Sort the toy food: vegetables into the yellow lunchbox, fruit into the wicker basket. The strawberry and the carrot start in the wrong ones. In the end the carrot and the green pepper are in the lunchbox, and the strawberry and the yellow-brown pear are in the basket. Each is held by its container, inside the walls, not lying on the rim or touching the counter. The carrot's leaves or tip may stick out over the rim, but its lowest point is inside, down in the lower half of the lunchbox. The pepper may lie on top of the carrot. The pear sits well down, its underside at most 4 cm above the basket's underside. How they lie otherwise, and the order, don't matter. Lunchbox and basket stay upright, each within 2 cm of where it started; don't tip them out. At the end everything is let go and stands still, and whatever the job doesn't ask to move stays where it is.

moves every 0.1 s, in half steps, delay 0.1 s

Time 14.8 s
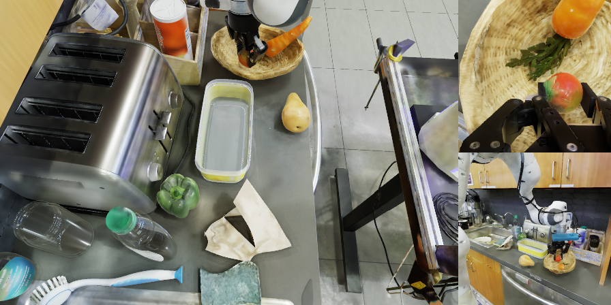C563 R512644392508599508557502418041e590504349

hold
R502496498
R502496498
R502496498
R502496498
R502496498
R502496498
R502496498
R502496498
R502496498500500500514
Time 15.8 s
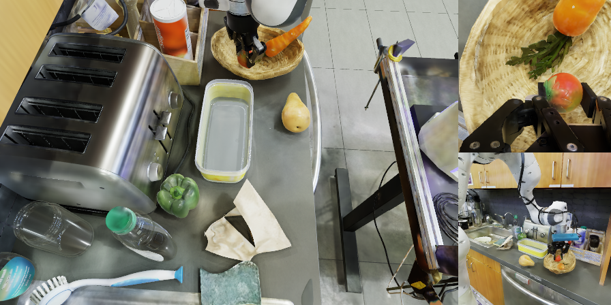C563 R512644392508599508557502418041e589504349

R502496498500500500514
R502492498500500500514
R505492497500500500507
R505466495
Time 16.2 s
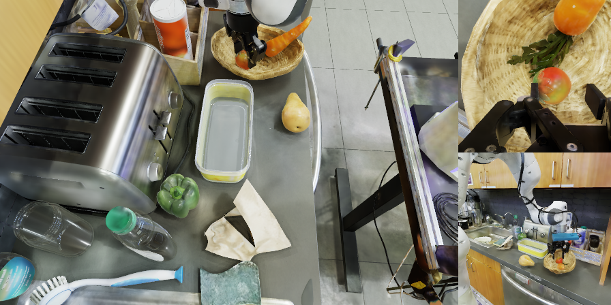C563 R511644392507599508557502418055e590504349

R506440493
R519428496507502495500
R531422499514502491500
R546438506528506486500
